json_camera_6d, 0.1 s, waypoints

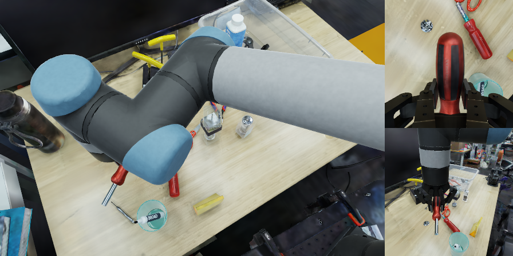R -145 78 544, 1 46 89, 91 37 -20, 27. Camera 715, -1 -46 -89
{"arm": {"position": [-0.145, 0.078, 0.544], "rotation": [0.424, -0.809, 0.408, 0.906, 0.373, -0.202], "gripper": 0.027}}

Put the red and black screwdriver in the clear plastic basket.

{"arm": {"position": [-0.060, -0.011, 0.585], "rotation": [0.315, -0.847, 0.428, 0.949, 0.276, -0.152], "gripper": 0.000}}
